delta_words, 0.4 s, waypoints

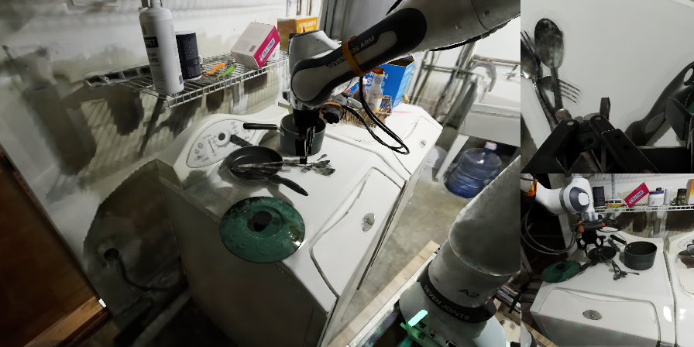R 151 421 667, 12 99 0, -38 4 -93, 54. Camera 547, 1 59 81, 100 -2 0

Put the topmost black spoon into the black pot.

R right 82 down 34 away 138 tipnear 3 ccw 22 tipright 5 open 1
